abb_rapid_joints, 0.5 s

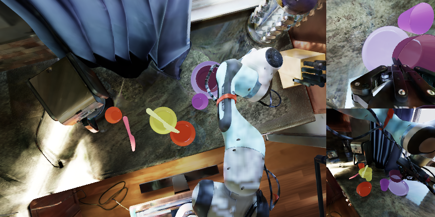R joints -28 28 -2 -88 17 111 -26, 607 -282 141, 5 26 -96, 20 94 26, 2. Camera 461 27 1300, 7 -2 -100, -24 -97 0
MoveAbsJ [-28.0,27.9,-2.4,-88.3,17.0,110.8,-25.7], vmax, fine, tool0;
g_MoveTo 2.5;

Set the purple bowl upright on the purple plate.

MoveAbsJ [-29.8,35.8,-2.1,-82.6,17.2,112.6,-29.2], vmax, fine, tool0;
g_MoveTo 0.0;
